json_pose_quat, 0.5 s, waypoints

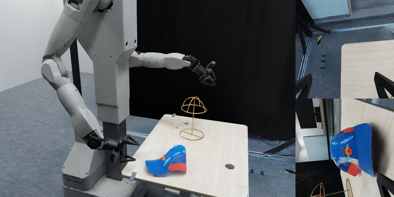R 312 -365 100, 95 22 -22, -22 -5 -97, 89. L 596 302 310, 79 10 -60, 1 -99 -16, 89. Base. Camera 761 -1375 785, -33 88 -34, 94 35 0
{"right": {"position": [0.312, -0.365, 0.100], "rotation": [0.487, -0.612, 0.488, -0.388], "gripper": 0.089}, "left": {"position": [0.596, 0.302, 0.310], "rotation": [0.074, -0.894, 0.032, -0.441], "gripper": 0.089}, "base": [0.000, 0.000, 0.000]}

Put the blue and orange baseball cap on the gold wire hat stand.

{"right": {"rotation": [0.487, -0.612, 0.488, -0.387]}, "base": [0.009, 0.001, 0.000]}
